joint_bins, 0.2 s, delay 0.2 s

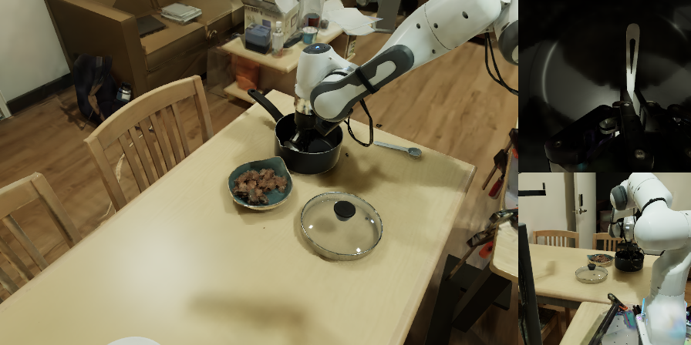R joints 29 60 -19 -82 25 138 11, 689 161 16, 0 0 -100, 19 98 0, 9. Camera 359 1027 800, 35 -63 -69, -86 -50 2

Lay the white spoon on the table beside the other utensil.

128 126 128 127 128 128 128 1
